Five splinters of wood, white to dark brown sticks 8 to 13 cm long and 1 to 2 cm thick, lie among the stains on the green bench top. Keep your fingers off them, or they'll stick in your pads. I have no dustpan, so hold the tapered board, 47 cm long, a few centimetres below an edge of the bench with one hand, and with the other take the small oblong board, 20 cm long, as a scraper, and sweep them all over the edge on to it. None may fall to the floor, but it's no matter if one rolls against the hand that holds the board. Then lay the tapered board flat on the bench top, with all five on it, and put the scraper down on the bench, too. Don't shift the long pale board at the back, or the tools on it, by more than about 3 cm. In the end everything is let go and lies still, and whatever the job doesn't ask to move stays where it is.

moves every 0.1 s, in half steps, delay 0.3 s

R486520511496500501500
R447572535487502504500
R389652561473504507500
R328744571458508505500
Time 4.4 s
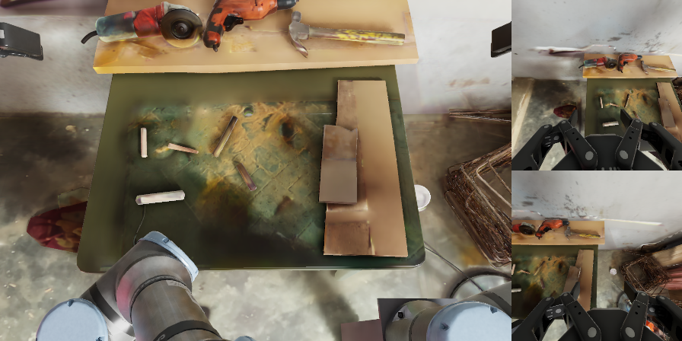C566 R589607342499589545600500502088 L408604344501587549600499500088

R348716557463508505500
R385666534472506503500
R364710513466510497500
R339770482458514491500
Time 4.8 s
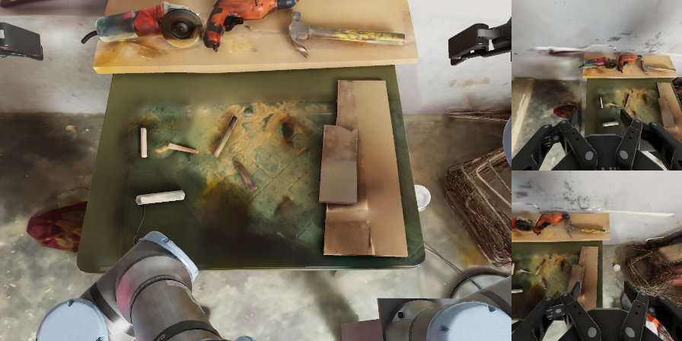C566 R575627350497594535600503500088 L408604344501587549600499500088

R362736479463512491500
R397682475473508493500
R397706447469510488500
R400728419468512484500
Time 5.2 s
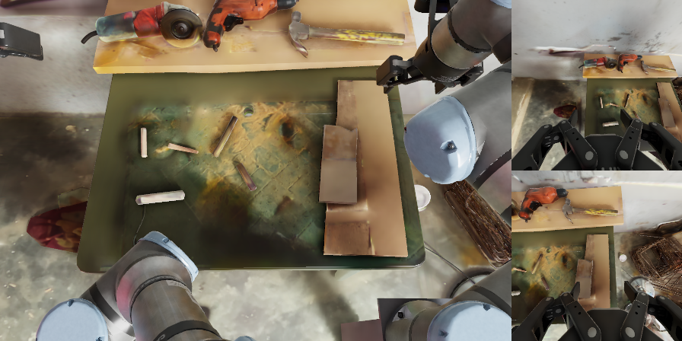C566 R561648351499597523600502496088 L408604344501587549600499500088

R420694427472512486500
R431692413475512483500
R453650423479510484500
R469606443486506489500
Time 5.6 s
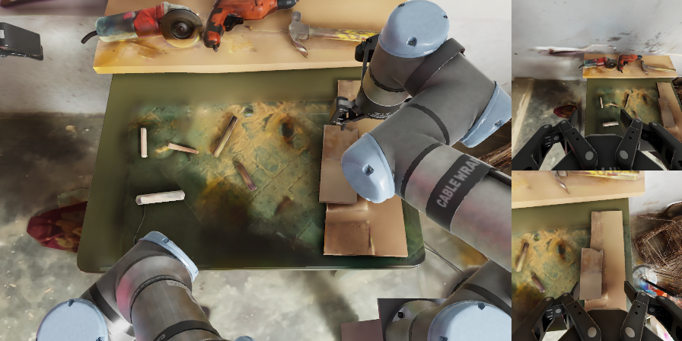C566 R545678345505600507600495491088 L408604344501587549600499500088

R482566462492504491500
R490536479496502496500
R496518490
R499508496
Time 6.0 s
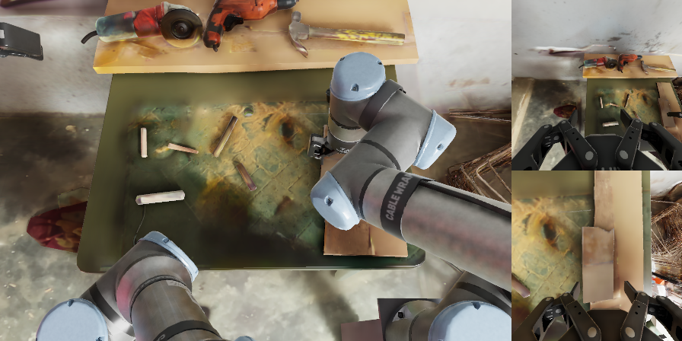C566 R540695336511599499599489488088 L408604344501587549600499500088

R499504499
hold
hold
hold
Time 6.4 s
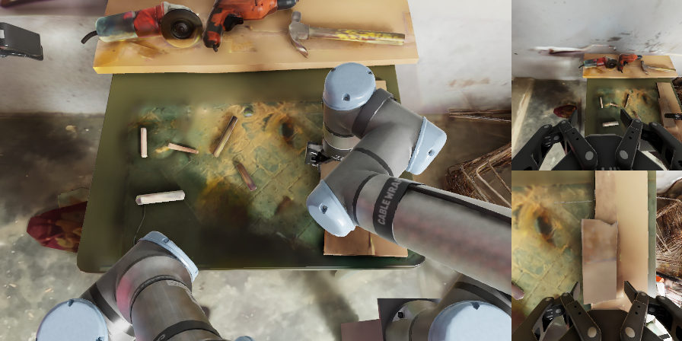C566 R540697335512599499598488488088 L408604344501587549600499500088

hold
L507506507500502497500
L525524528497508489500
L556552560493516473500
L600588593486524457500
L652624617476532442500
L708660626467540429500
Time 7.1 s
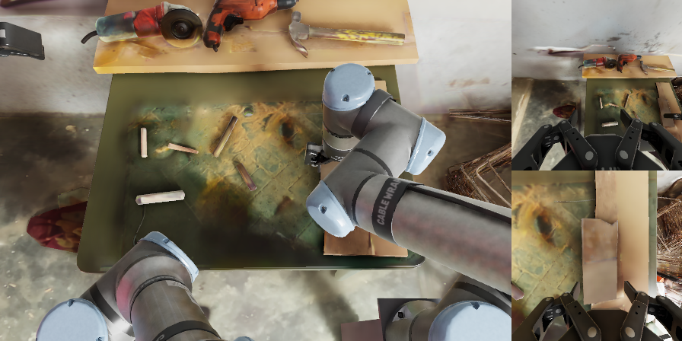C566 R540697335512599498598488488088 L410606346504587549600497498088

L677634598472532443500
L720656587462534439500
L666616555471524456500
L715642544459528450500
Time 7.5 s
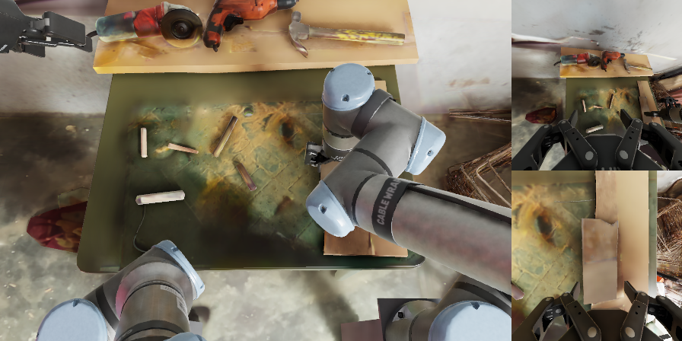C566 R540697335512599498599488488088 L428620360531587538595472486088

L760670522447532446500
L719642512455526457500
L755664485445528456500
L688620477458520469500
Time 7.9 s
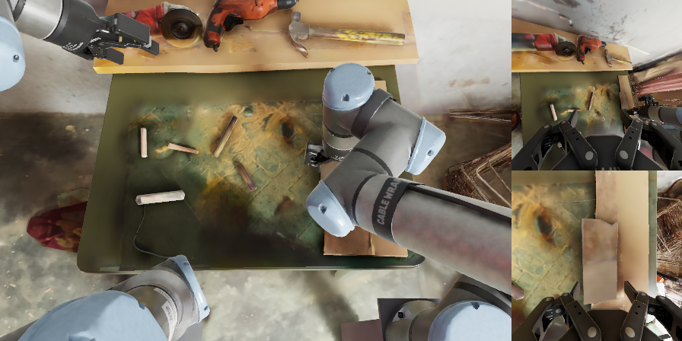C566 R540697335512599498599488488088 L451637368553582521585450481088

L715638454449522468500
L727648428445524470500
L683620435455520477500
L683622421452518480500
